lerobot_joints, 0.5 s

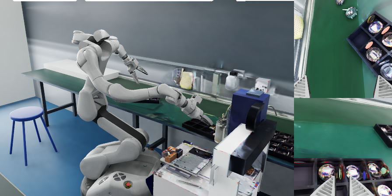R joints -26 -18 -36 -70 -1 -38 36, 773 -30 76, 61 47 -64, 75 -60 27, 22. L joints 171 -15 -68 -167 -13 20 -32, 115 504 163, 54 28 -79, -31 -81 -50, 119. Camera 921 -1608 806, -32 88 -34, 94 34 0
{"right_j1.pos": -26.2, "right_j2.pos": -18.1, "right_j3.pos": -36.2, "right_j4.pos": -69.6, "right_j5.pos": -0.6, "right_j6.pos": -37.8, "right_j7.pos": 36.2, "right_grip.pos": 18, "left_j1.pos": 171.5, "left_j2.pos": -14.8, "left_j3.pos": -68.4, "left_j4.pos": -167.3, "left_j5.pos": -13.4, "left_j6.pos": 20.5, "left_j7.pos": -32.1, "left_grip.pos": 99}

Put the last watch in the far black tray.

{"right_j1.pos": -20.2, "right_j2.pos": -9.7, "right_j3.pos": -38.5, "right_j4.pos": -51.2, "right_j5.pos": -1.2, "right_j6.pos": -29.7, "right_j7.pos": 32.5, "right_grip.pos": 19, "left_j1.pos": 171.5, "left_j2.pos": -14.8, "left_j3.pos": -68.4, "left_j4.pos": -167.3, "left_j5.pos": -13.4, "left_j6.pos": 20.5, "left_j7.pos": -32.1, "left_grip.pos": 99}
